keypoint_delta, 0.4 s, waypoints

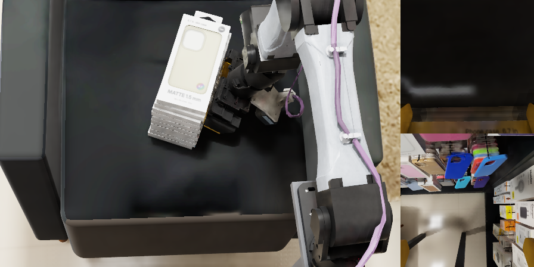R 568 619 -216, 47 88 4, 8 1 -100, 93. L 139 1218 585, -35 93 9, -30 -2 -95, 92. Camera 1236, 8 92 39, 100 -8 0

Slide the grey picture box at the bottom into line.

R500500500 L489500502499501495496498505
